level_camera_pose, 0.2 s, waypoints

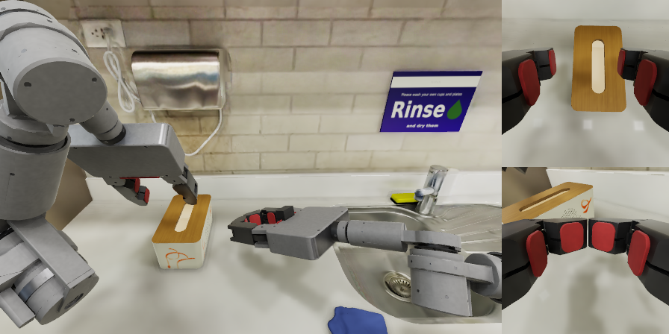R -36 443 542, -71 39 58, 68 16 72, 1. L -223 350 533, -1 81 59, 100 2 -2, 106. Base. Camera 529, 0 44 90, 100 1 0
R491611385429539558568516572001 L444587383499581559600502498106 B500500500

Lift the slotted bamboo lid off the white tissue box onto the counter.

R490612386429538559568515572000 L443589384499582557600503497089
